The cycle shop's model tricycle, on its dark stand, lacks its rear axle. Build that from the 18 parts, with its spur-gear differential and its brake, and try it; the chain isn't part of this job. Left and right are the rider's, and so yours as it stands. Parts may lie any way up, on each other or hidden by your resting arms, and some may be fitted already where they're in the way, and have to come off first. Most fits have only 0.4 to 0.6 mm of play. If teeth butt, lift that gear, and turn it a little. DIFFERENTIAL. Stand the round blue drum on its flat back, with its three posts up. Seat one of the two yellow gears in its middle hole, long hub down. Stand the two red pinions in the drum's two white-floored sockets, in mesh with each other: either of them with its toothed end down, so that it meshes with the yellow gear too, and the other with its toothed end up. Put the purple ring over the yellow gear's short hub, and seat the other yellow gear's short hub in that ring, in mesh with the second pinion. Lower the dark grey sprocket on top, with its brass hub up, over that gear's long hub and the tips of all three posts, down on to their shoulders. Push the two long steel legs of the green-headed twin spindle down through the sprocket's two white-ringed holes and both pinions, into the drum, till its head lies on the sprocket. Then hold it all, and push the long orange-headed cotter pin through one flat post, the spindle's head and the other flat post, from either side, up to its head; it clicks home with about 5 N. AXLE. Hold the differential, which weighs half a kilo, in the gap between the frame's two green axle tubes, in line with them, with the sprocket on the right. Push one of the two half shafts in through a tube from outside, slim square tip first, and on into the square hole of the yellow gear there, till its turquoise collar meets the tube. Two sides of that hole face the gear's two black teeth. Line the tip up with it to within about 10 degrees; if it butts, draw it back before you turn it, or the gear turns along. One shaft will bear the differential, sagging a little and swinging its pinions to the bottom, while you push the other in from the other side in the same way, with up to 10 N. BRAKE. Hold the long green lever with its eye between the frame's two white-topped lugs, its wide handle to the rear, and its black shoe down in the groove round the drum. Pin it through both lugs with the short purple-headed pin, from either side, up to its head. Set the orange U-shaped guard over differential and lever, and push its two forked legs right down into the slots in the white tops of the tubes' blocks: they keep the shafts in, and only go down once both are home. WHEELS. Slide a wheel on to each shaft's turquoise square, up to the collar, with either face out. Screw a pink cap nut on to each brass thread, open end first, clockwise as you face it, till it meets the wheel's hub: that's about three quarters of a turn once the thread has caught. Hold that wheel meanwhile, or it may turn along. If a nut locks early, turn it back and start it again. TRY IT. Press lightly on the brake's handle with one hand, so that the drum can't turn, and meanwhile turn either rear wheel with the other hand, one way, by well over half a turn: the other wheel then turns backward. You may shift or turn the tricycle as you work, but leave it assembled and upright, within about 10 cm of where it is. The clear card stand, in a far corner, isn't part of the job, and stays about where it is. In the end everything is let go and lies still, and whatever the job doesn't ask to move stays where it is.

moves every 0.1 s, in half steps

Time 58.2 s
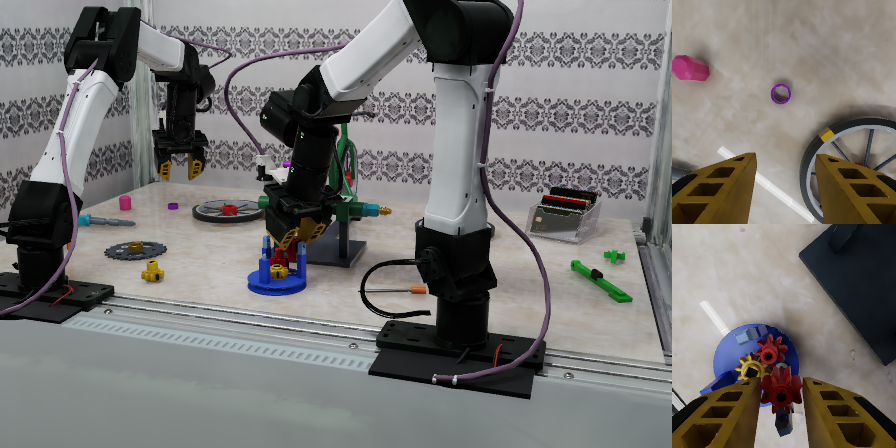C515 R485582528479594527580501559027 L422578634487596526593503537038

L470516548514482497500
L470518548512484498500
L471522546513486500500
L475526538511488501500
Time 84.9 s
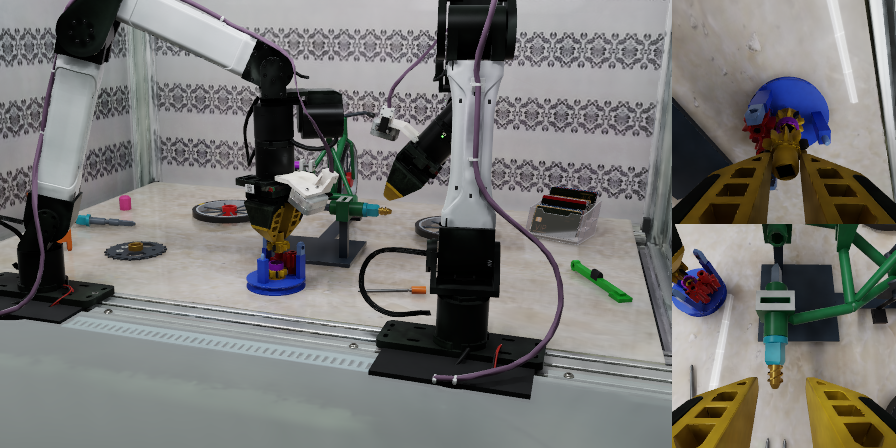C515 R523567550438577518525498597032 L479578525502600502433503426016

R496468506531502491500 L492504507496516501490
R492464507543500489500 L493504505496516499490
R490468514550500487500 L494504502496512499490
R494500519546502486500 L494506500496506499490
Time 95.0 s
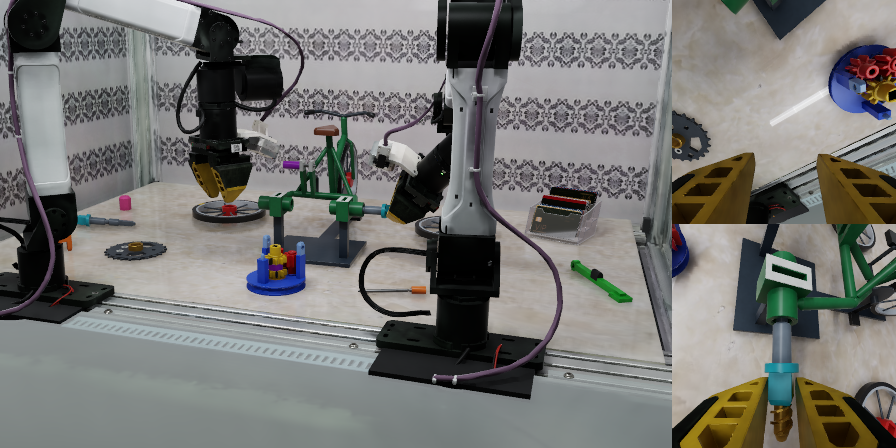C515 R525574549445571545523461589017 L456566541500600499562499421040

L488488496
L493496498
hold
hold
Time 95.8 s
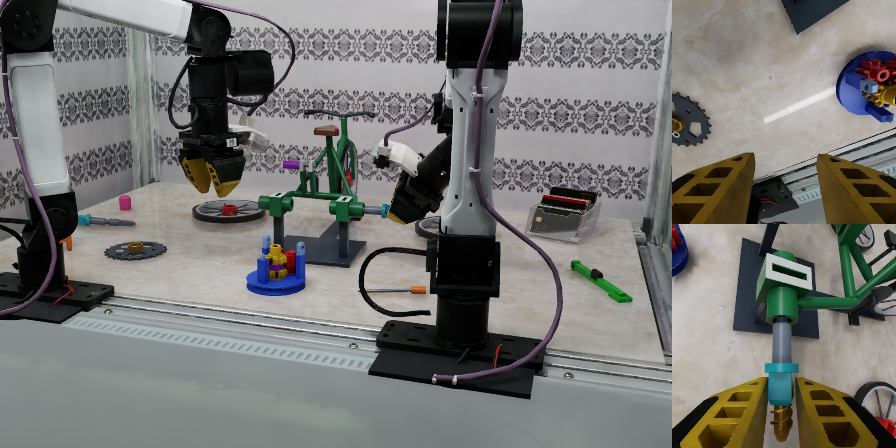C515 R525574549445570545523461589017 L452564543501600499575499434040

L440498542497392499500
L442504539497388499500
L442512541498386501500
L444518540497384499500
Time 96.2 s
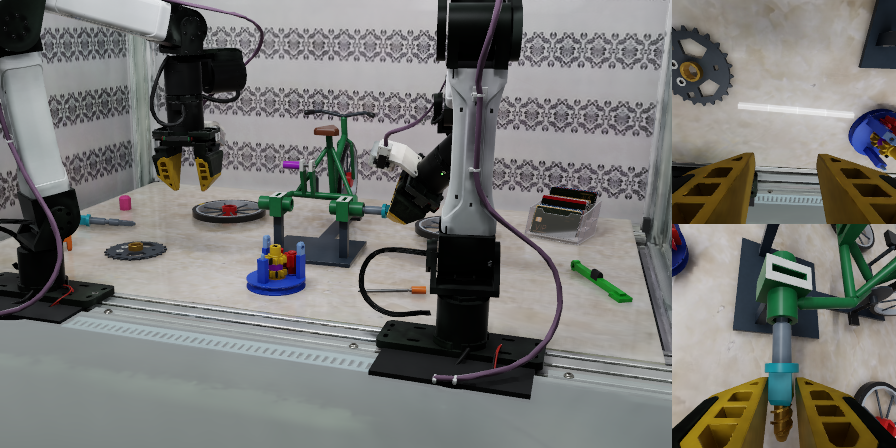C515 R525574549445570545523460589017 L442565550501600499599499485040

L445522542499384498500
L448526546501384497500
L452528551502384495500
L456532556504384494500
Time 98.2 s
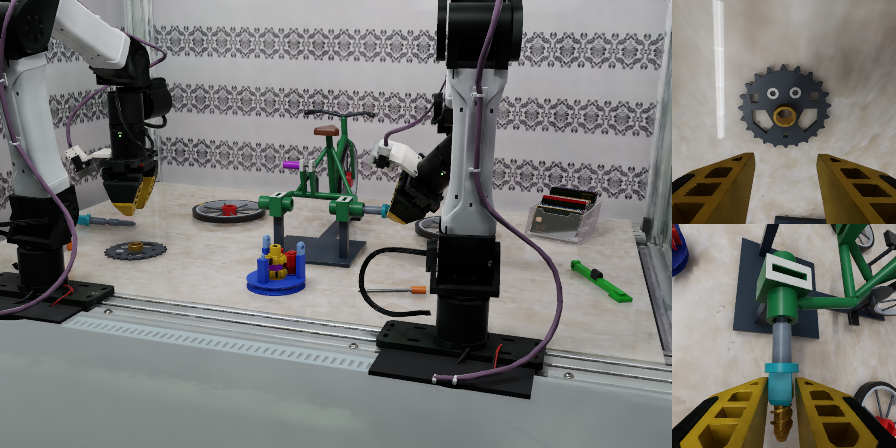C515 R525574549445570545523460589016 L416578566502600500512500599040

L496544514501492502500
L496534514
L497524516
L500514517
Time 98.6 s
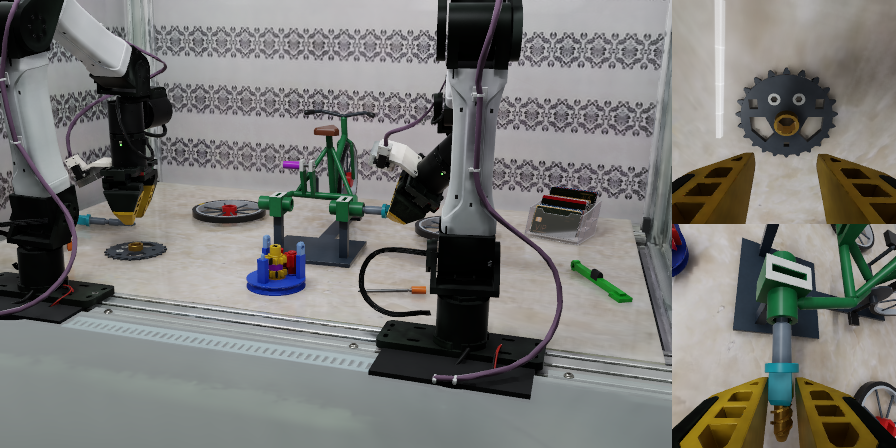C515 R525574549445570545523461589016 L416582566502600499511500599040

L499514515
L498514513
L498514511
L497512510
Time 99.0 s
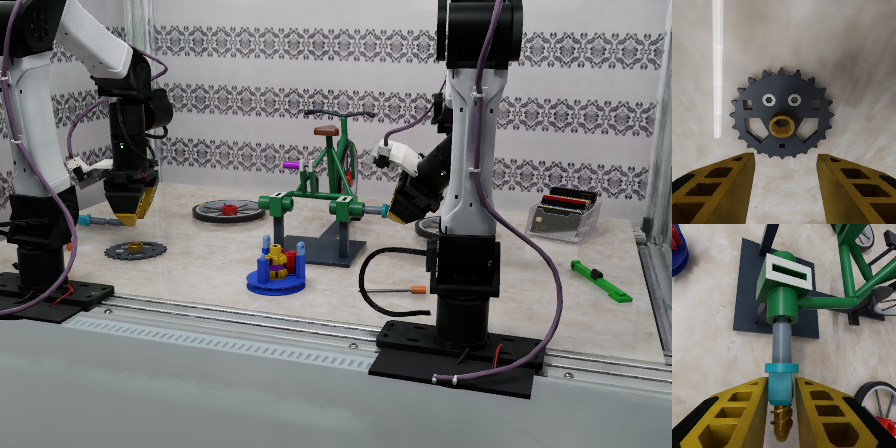C515 R525574549445570545523461589016 L416583567502600500510500600040

L496506508
L498502505
hold
hold
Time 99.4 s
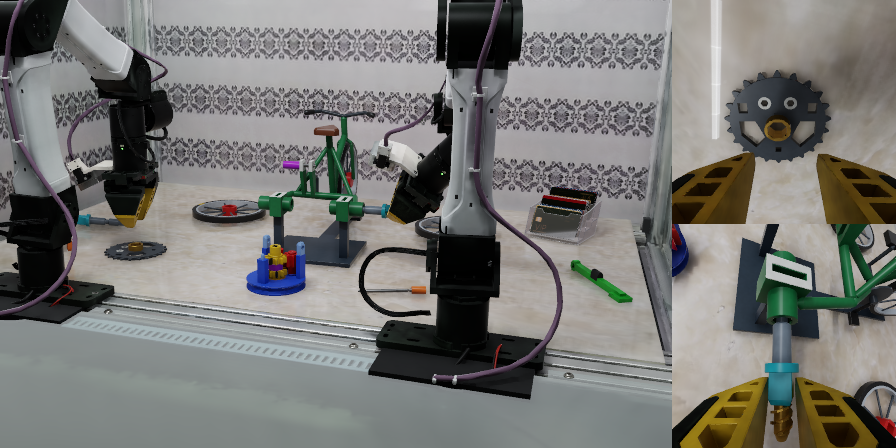C515 R525574549445570545523461589016 L416583568502600501509499600040

hold
hold
R502502499 L502510493
R504504501 L504520486
R504504499 L504526486
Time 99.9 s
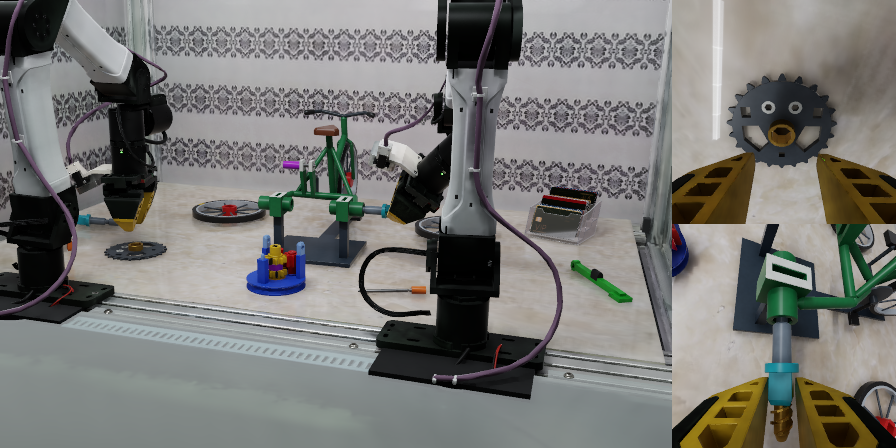C515 R525574549445570545523461589016 L415586567501600499509501600040

R504504499 L504522494
R502504499499500498518 L508516504
R502504499499500498518 L508516506
R501504497497498499515 L508518504
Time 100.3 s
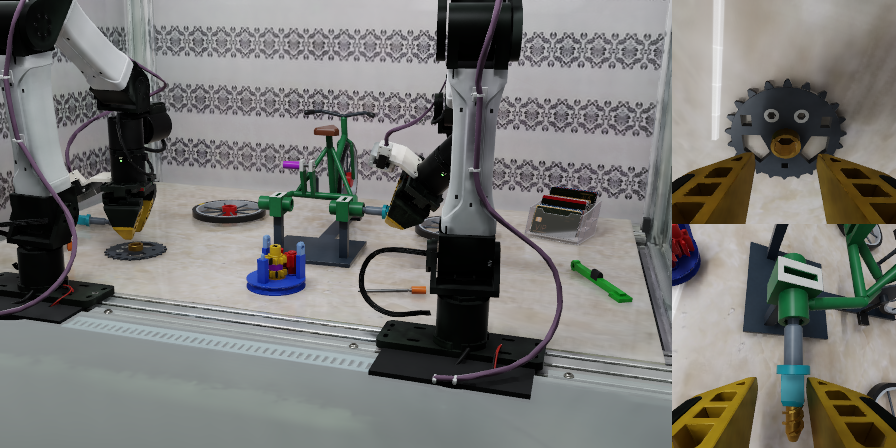C515 R524575547443571542523465591033 L415589566501600500508500600040

R506504504 L507520502
R520492495502500493500 L507520502
R533482484499502492500 L507520502
R539476465490504482500 L506520500
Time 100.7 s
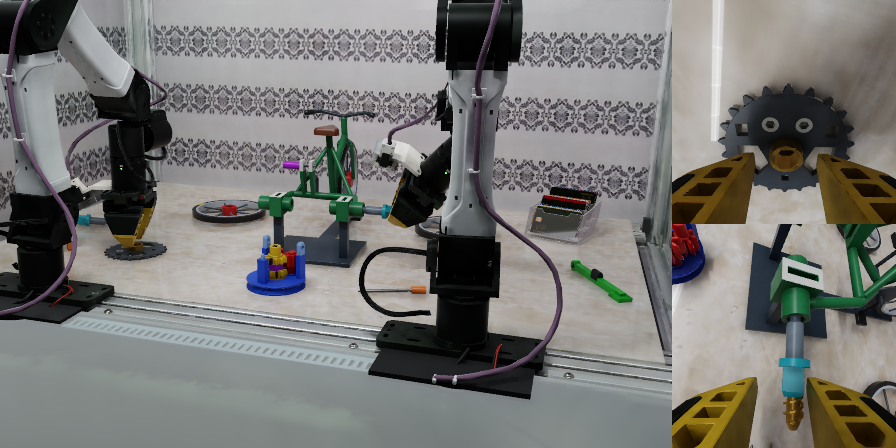C515 R526573545444571542522463590033 L415592566501600500508500600040

R542474450480506473500 L506520498
R529478431467506452500 L506512500
R526482423462504433500 L507506502
R514502417459500419500 L507500502
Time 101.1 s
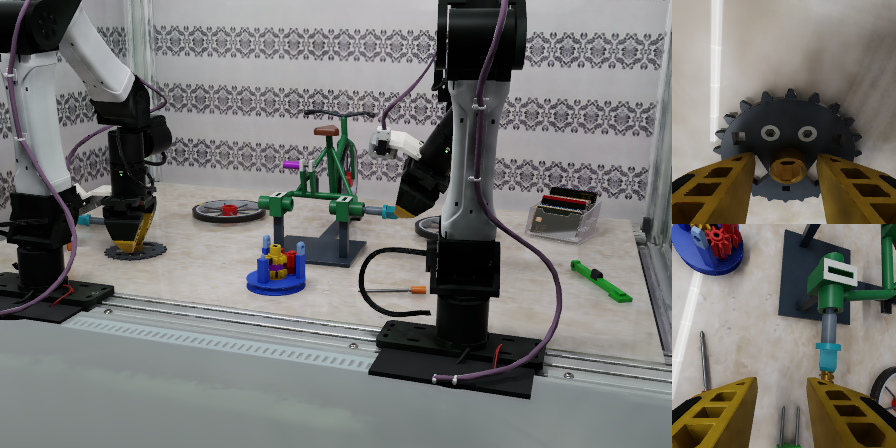C515 R525568533455584530514474595033 L415594566501600500508500600040

R511526409455500414500 L506500500
R513560415456502416500 L506500498
R517576426463504418500 L506500498
R526584453475508433487 L506500498
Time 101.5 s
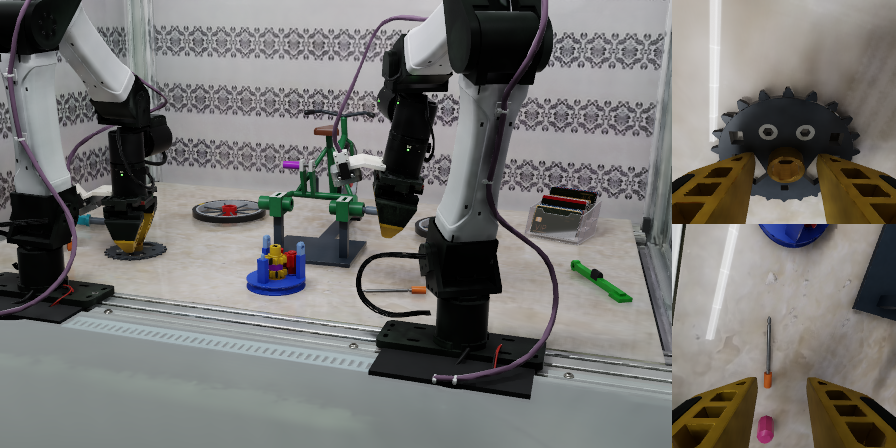C515 R520575517484599505498494600030 L415594566501600500508499600040

R536590469480510448487 L505500496
R541560496493514462493 L503500497500502500460
R532530520505510473500 L502500499500502500460
R521512535514506480500 L500500500500500500476
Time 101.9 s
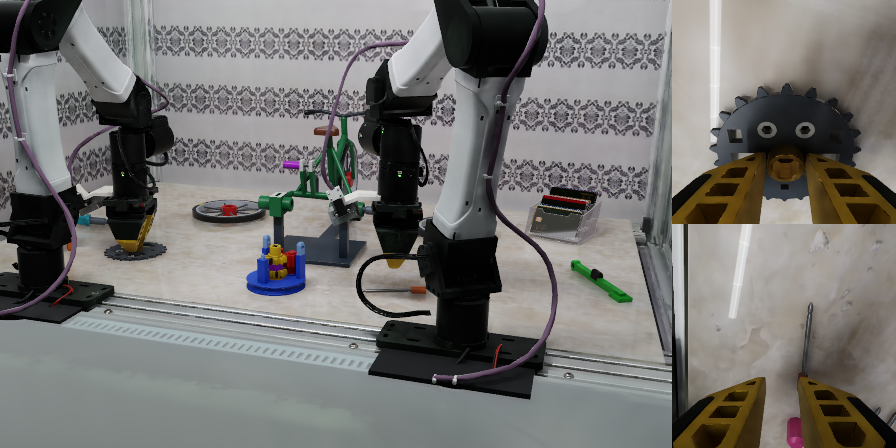C515 R522583511497600494501506600021 L416594566501600500509500600024

R516510535513504483500 L500498500500500500476
R516510533514504485500 L500498500500500500476
R516510533512502485500
R514508529511502488500
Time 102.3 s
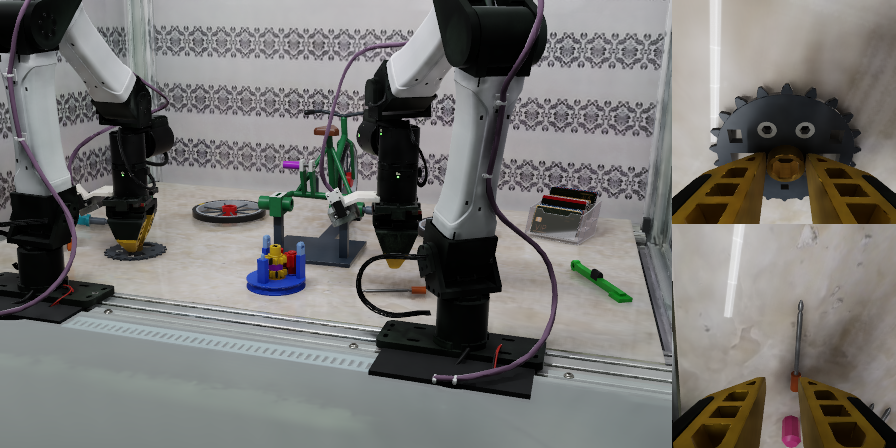C515 R523584513499600497502503600021 L416594566501600500509500600024

R511506519507500489500
R509502514506500492500
R505500507
R503498503
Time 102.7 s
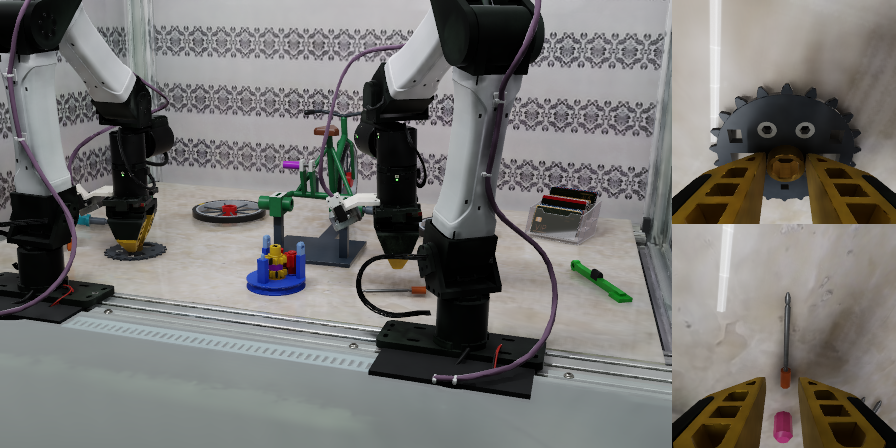C515 R524584515503600500502500600021 L416594566501600500509500600024

hold
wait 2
R498512505501502502500 L497476497498502501490
R496526514503506503500 L495454493496502501490
R498540513503506503500 L514438480496520501490
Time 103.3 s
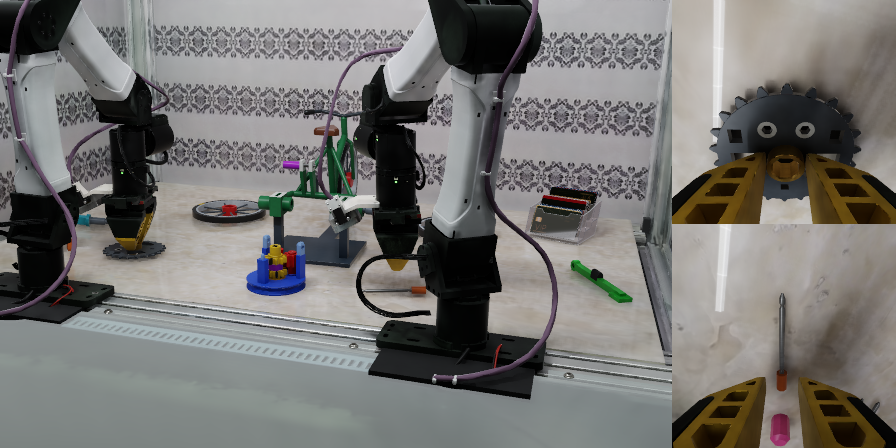C515 R524586516504600501503499600021 L416592565501600499509501600024

R501548508 L534428471498538501490
R503548501501504502500 L563428451497568499490
R502546499499502503500 L579430435494588502490
R502532499 L593430426494602502490
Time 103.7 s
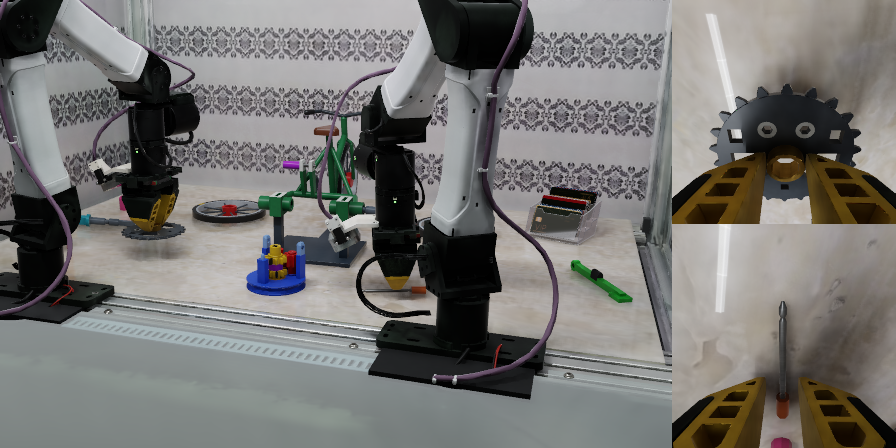C515 R524593516504600499504501600021 L428582559501600500542500591024

R503518501 L598428424496610501490
R501506502 L598432424497612499490
R502504499 L598438424496614501490
R503504497 L598452424495614504490
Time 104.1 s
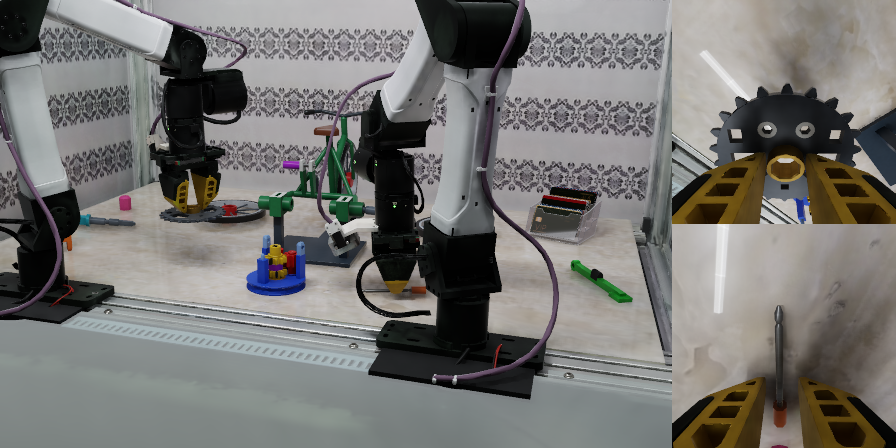C515 R524594516504600500504500600021 L446572547503600501586497552024

R503504497 L598466424495616504490
R503504497 L597476424495616504490
R503502497 L597480424495616504490
R501502497500500500479 L602484427497612503490
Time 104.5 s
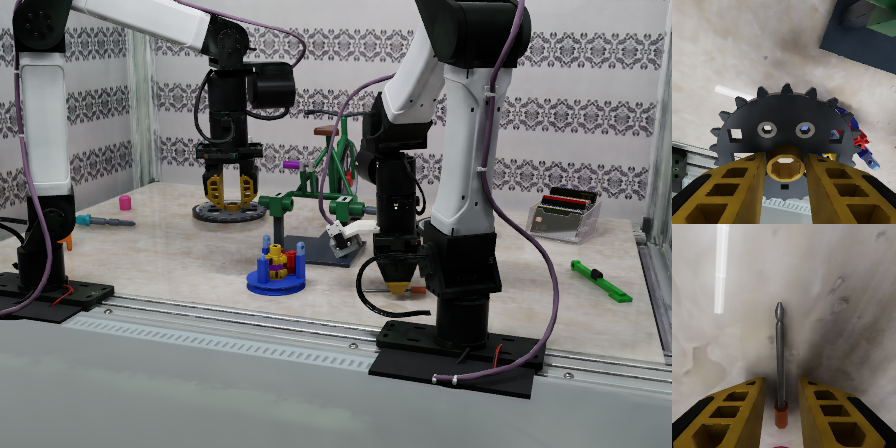C515 R525595516504600500504500600013 L464569535501600499600499496024

R499500498500500500479 L602488429496610501490
R498500501500500500494 L590498441497592499490
L577504452497576497490
L541528471496550501490
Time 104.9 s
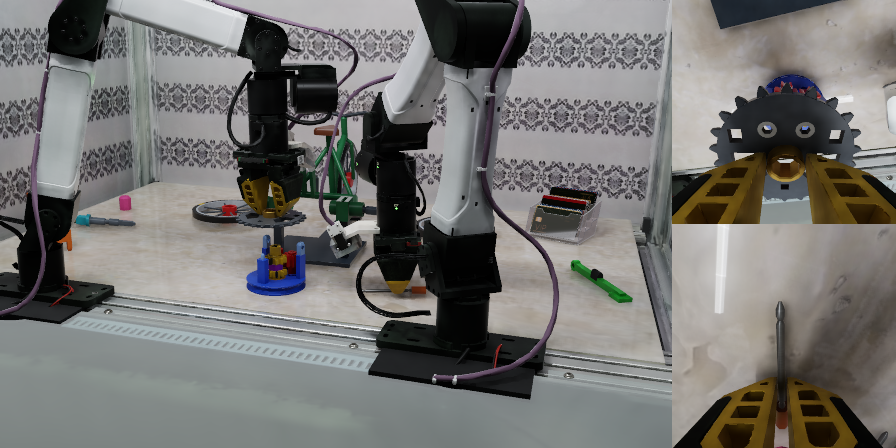C515 R525595516504600500504500600004 L478569526500600500589500454024

L518548483495530504490
R501500496 L508538493494518502490
R502500489496500499496 L507528495496512499490
R499478492496500501496 L511516496494508496490
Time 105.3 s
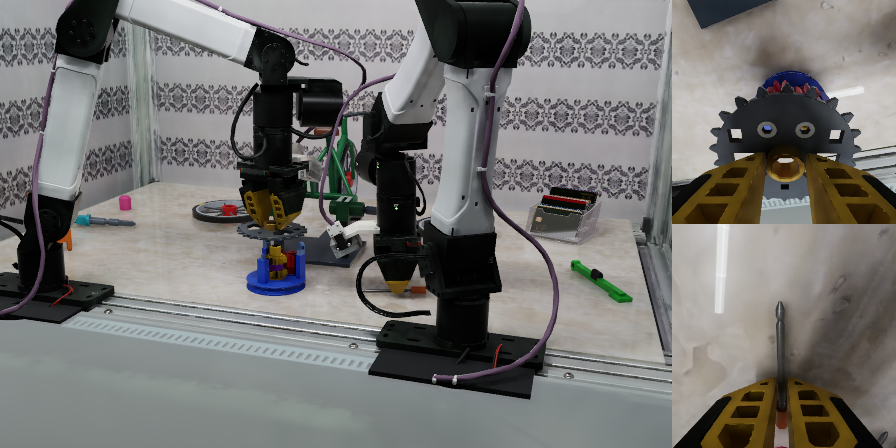C515 R525595516504600500504500600004 L478573525497600499585502447024

R495458493497502503496 L514512497496506495490
R490440497501514515496 L511512496495506498490
R485426505507526525496 L509510497495506498490
R486422507513546542496 L508508497495504498490
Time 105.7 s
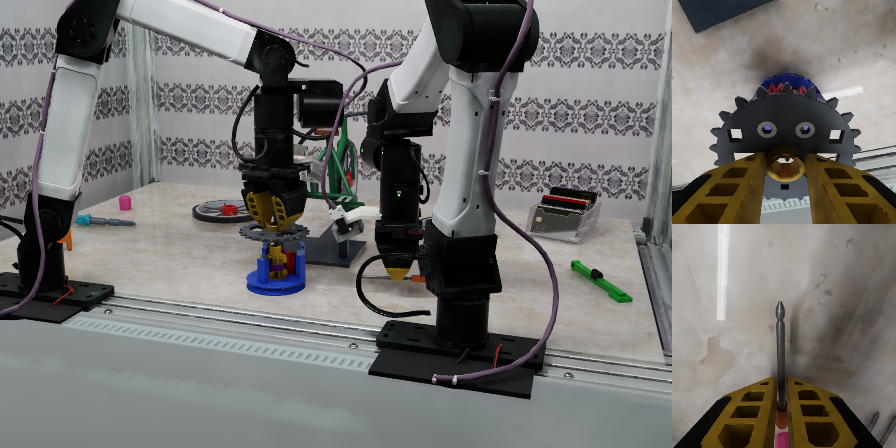C515 R525589516498600502512498599004 L478574525499600499584501445024

R487424505514560552496 L506508498
R486422503515570562496 L504506499
R481424500515574569496 L502504499
R480430496513576574496
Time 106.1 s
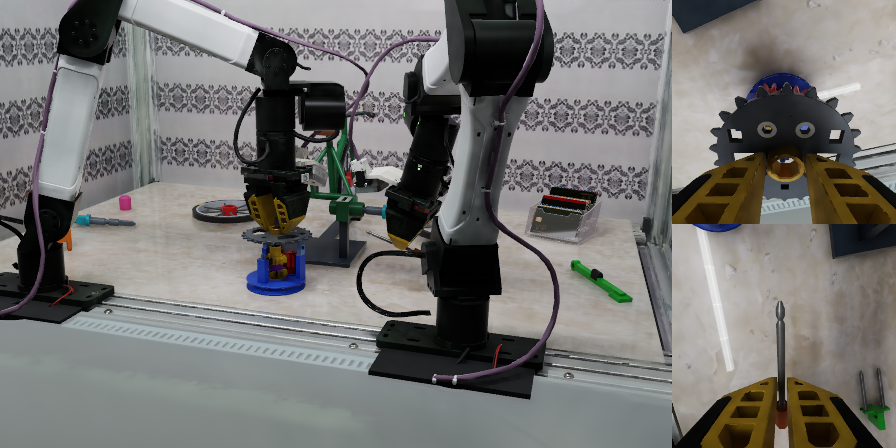C515 R526578519475595520548494588004 L479575524499600497583499444024

R477432495512578578496
R479430501515578580496
R479426505517578581496
R481422513522574575496
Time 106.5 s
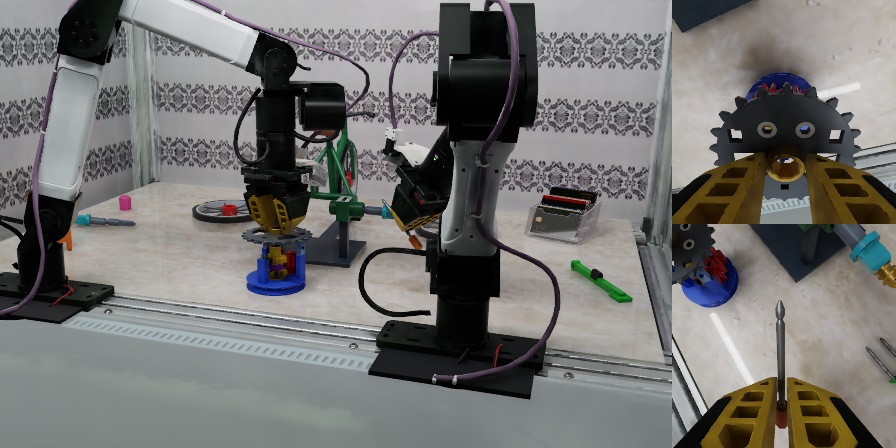C515 R526570516459581542580510560004 L479575524499600497583499444024

R483420519525572572496
R483428519523558562496
R484438516523546553496
R489452517517528536496
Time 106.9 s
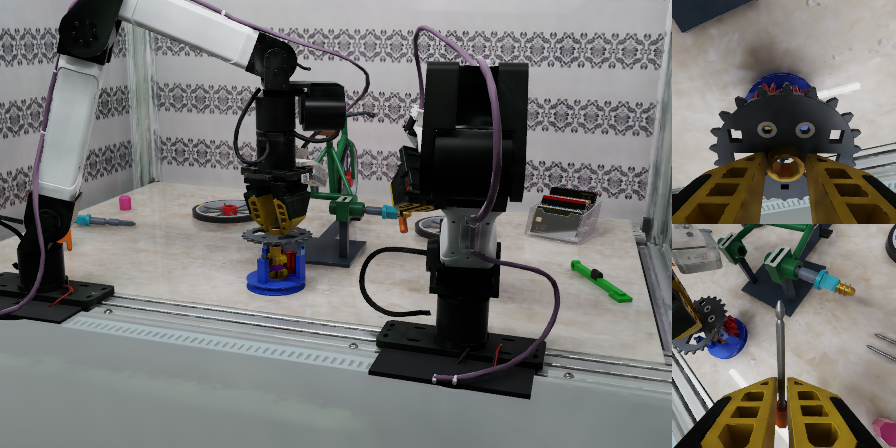C515 R524563516456564563590527536004 L479575524499600497583499444024

R493464517512514523496
R496470518511506513496
R495474517511502509496
R495474517513500506496
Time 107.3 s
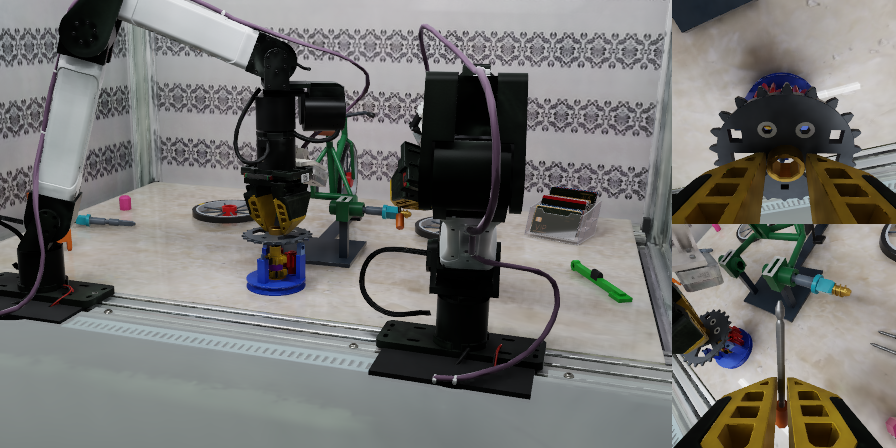C515 R524562517455562565589533531004 L479575524499600497583499444024

R496476514512498504496
R496478512511498502496
R498484507509498501496
R499488504506500500496
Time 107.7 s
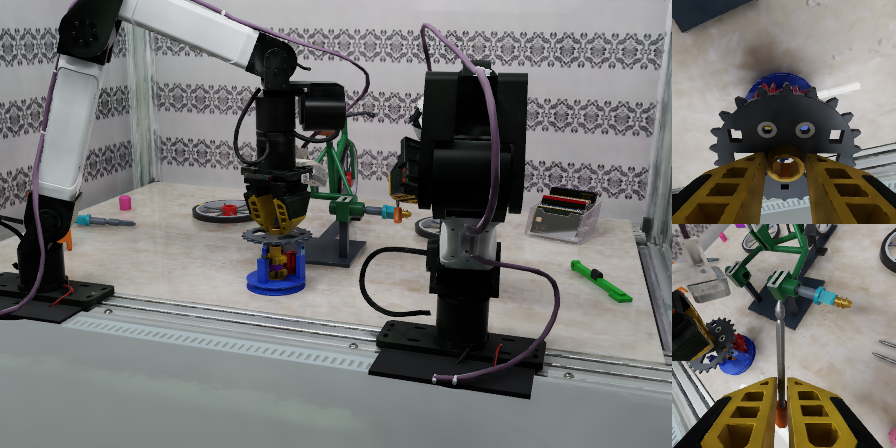C515 R523560518454558567589533532004 L479575524499600497583499444024

R499492503
R501496502
hold
hold
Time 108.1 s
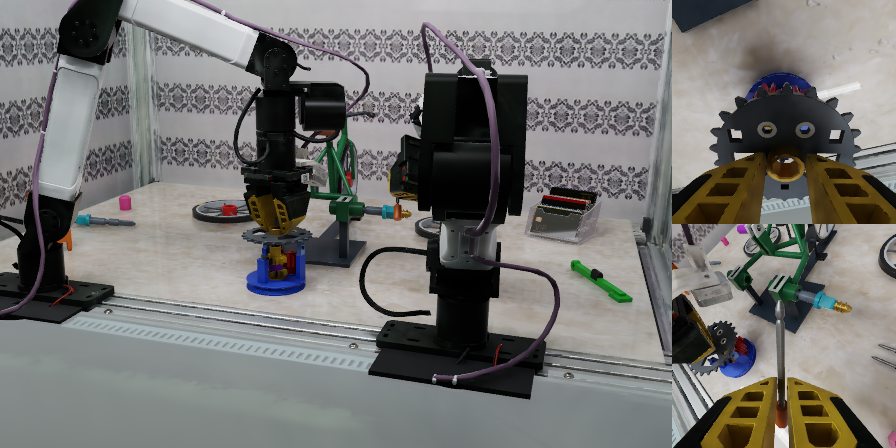C515 R523559519454557568589533533004 L479575524499600497583499444024

hold
L498500501503500501490
L496502501
L496504501
L496504501
L498504501
L500504500
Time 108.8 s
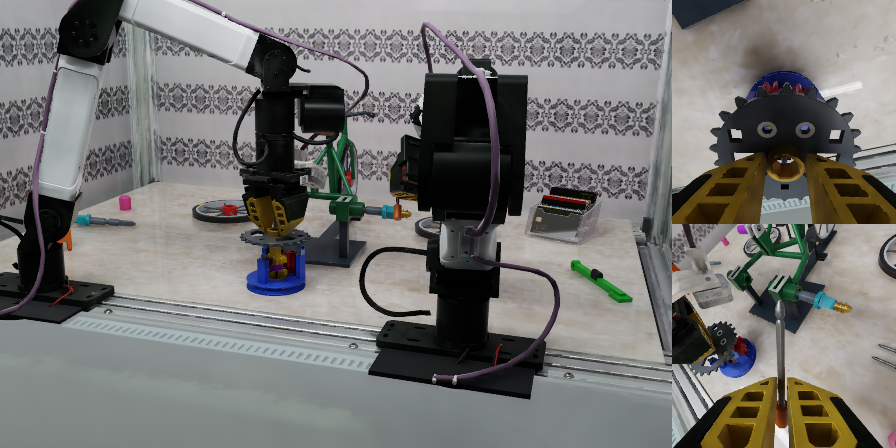C515 R523559519454557568589533533004 L479575524498600497583500444024

L503506501
L503506501
L504506501
L507506502
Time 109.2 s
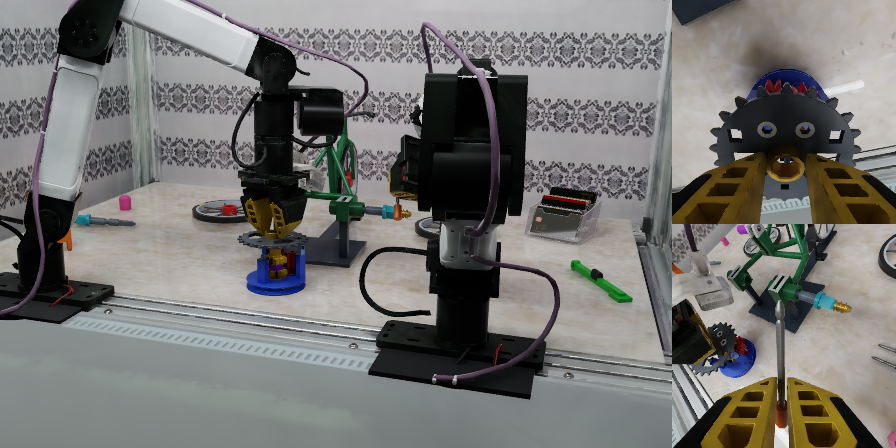C515 R523559519454557568589533533004 L478576524497600497583500444024

L507504502
L509506501
L507508502
L507508502
L507510502
L506512500
L504512501
L503512501
L503512501
L503512501
L503512501
L503512501
L503512501
L503512501
L500506500
L500502500
L500498500
L501494504500500500490
L503494503
L503496503
L506496506
L509494507
L511494509504500499490
L514494510
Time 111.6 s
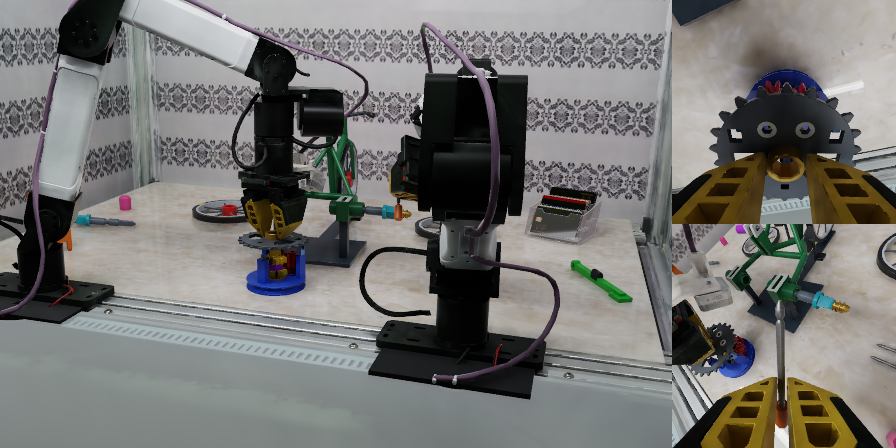C515 R524559519455558568589532532004 L478577524498600497583500444024

L514494510
L513494508
L511496509
L511496509
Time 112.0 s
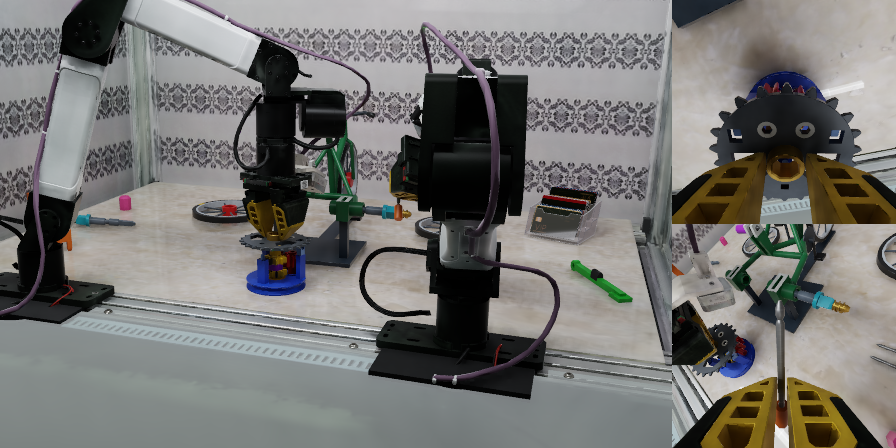C515 R524559519455558568589532532004 L479577524497600497583501444024

L511496507
L511498507
L511498507
L511500507
L511502507
L511504507
L509504507
L509506507
L509504507
L508504506
L506504506
L507504508
L506504506
L506504506
L506502504
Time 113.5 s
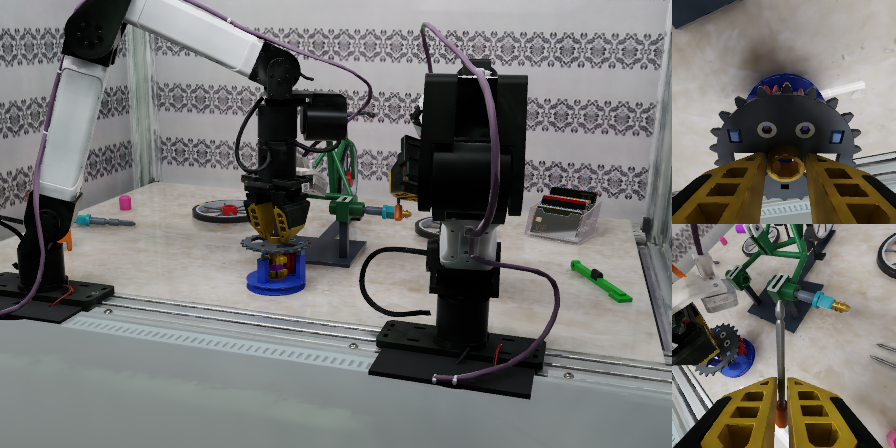C515 R524559519455558568589532532004 L479578525497600497583501444024

L504500505
L504500505
L504500505
L504500505
L501500504
hold
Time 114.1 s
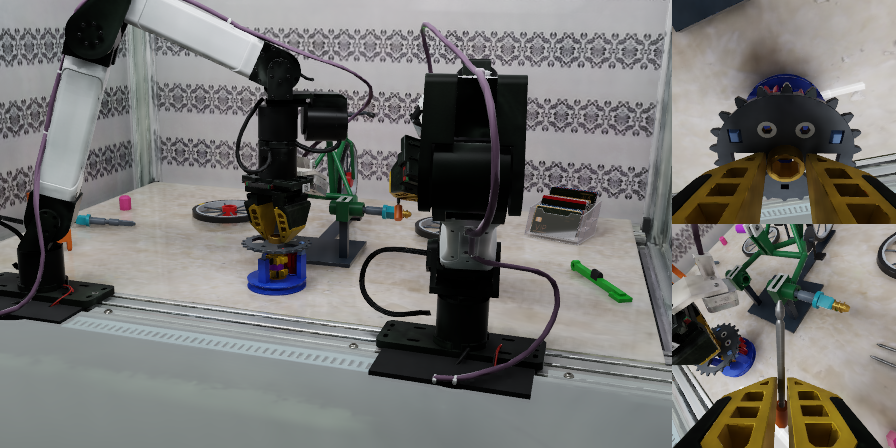C515 R524559519455558568589532532004 L479578525497600498583501444024

hold
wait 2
L500502500
L502506499
L502510499501500497490
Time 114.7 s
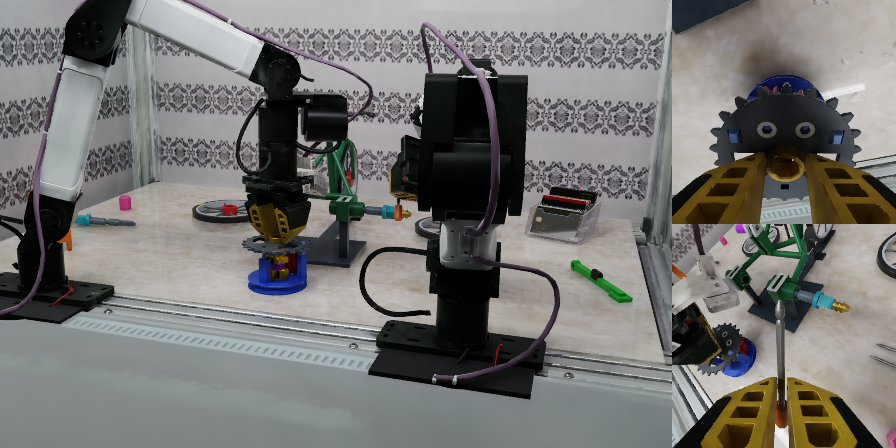C515 R524559519455558568589532532004 L479579525497600498583501444024

L501512497
L501514497
L502510495500502500490
L501508496
